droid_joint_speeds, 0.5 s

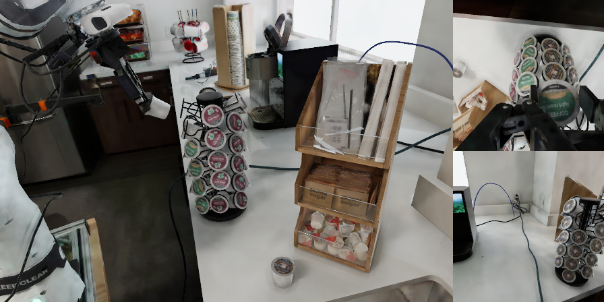R joints 5 -61 25 -161 10 119 27, 301 133 347, 31 -9 -95, 19 98 -4, 49. Camera 200 -547 572, 34 80 -48, 89 -44 -9

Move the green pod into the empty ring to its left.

[-0.05, -0.04, 0.22, -0.01, 0.01, 0.11, 0.30, 0.56]
